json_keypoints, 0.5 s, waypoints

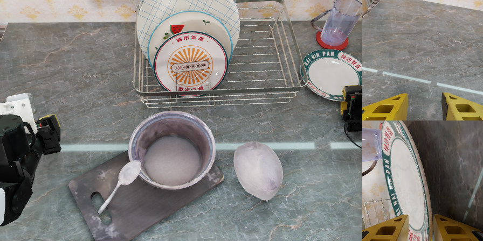R 478 -408 26, 86 7 -51, -51 -6 -86, 21. L 369 314 91, 88 12 -45, 18 -98 9, 30. Camera -9 5 707, 52 0 -85, 0 -100 0
{"right": {"points": [375.5, -416.8, 87.2, 488.6, -407.1, 43.1, 467.9, -409.6, 8.2]}, "left": {"points": [263.1, 299.3, 145.5, 373.6, 289.3, 93.3, 364.3, 338.6, 88.6]}}

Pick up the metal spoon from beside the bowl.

{"right": {"points": [329.8, -397.7, 137.7, 440.0, -383.0, 88.0, 417.7, -386.1, 54.3]}, "left": {"points": [258.3, 307.6, 169.5, 364.1, 275.3, 116.6, 359.3, 323.0, 101.7]}}
